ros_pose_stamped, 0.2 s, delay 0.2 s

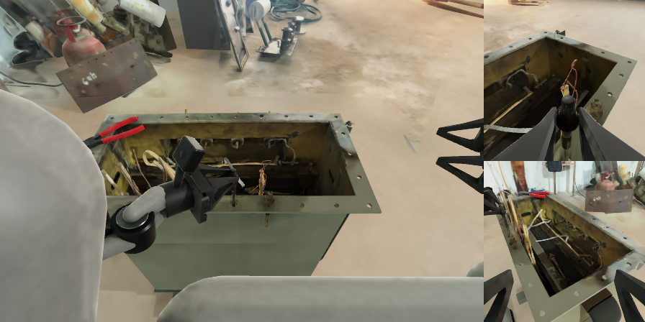R 377 -297 801, 49 86 -17, 87 -50 -1, 89. L 365 85 726, 56 -80 -20, -82 -57 0, 19. Base. Camera 63 59 1086, 70 0 -72, 1 -100 0
right_pose: {position: {x: 0.3769, y: -0.2975, z: 0.8007}, orientation: {x: -0.663, y: -0.381, z: -0.556, w: 0.326}}
right_gripper: {position: 0.0888}
left_pose: {position: {x: 0.3650, y: 0.0854, z: 0.7261}, orientation: {x: 0.688, y: -0.359, z: 0.560, w: 0.290}}
left_gripper: {position: 0.0194}
base: {forward: 0.0000, left: 0.0000, turn_left: 0.000}

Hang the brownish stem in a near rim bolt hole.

right_pose: {position: {x: 0.3769, y: -0.2977, z: 0.8008}, orientation: {x: -0.662, y: -0.380, z: -0.557, w: 0.326}}
left_pose: {position: {x: 0.3621, y: 0.0883, z: 0.6894}, orientation: {x: 0.685, y: -0.352, z: 0.564, w: 0.299}}
left_gripper: {position: 0.0000}
